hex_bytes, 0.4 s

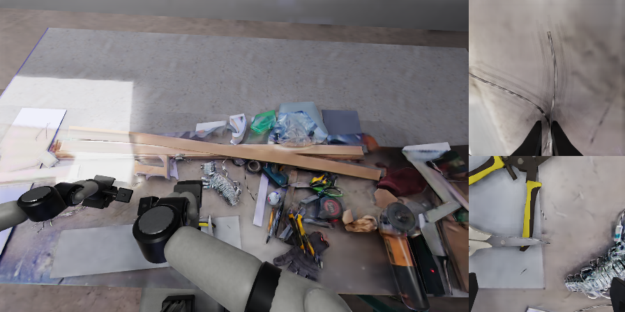R -104 531 57, -1 100 -2, -3 2 100, 89. L -420 677 121, 1 100 0, -15 0 -99, 7. Camera 691, 3 92 39, 100 -3 0

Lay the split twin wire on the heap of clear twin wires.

80080080080080080003787C7D26C78057FE801FFF
